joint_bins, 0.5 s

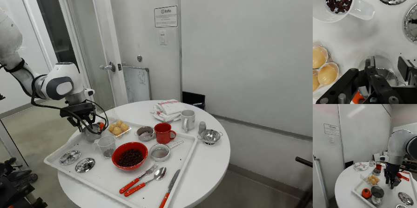R joints 33 33 -11 -122 15 156 -38, 528 208 121, 1 3 -100, -76 66 1, 38. Camera 149 -517 598, 72 52 -46, 54 -84 -9

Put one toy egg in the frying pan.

117 150 125 171 129 106 140 129
